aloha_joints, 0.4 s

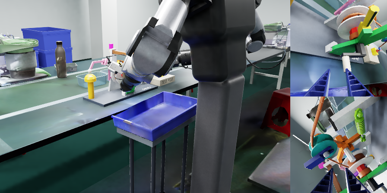R joints -2 -49 32 -109 163 9 -131, 414 -112 157, 80 58 -18, -42 32 -85, 23. L joints 19 56 -25 -128 5 10 9, 321 155 113, 76 -50 -42, -6 -69 72, 29. Camera -569 1004 473, 64 -69 -33, -73 -68 1
[0.330, 0.982, -0.431, -2.233, 0.091, 0.182, 0.158, 0.28, -0.041, -0.858, 0.556, -1.894, 2.847, 0.153, -2.286, 0.22]

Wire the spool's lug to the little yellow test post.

[0.241, 0.939, -0.512, -2.262, 0.140, 0.308, 0.113, 0.29, -0.041, -0.858, 0.556, -1.894, 2.847, 0.153, -2.286, 0.22]
